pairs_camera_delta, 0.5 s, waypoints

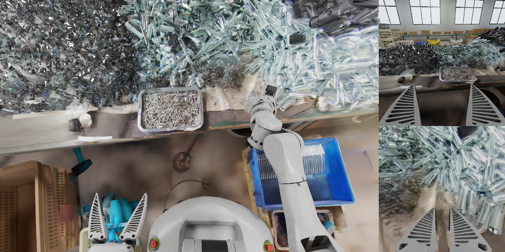R 282 -129 874, 23 -43 87, 95 29 -11, 32. L -185 196 585, 0 -78 63, 100 -1 -1, 119. Camera 796, -2 -30 -95

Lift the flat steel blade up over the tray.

R: position x=-2 y=+0 z=+1 rotation rx=+0.0 ry=-0.2 rz=-0.7 grip=-5
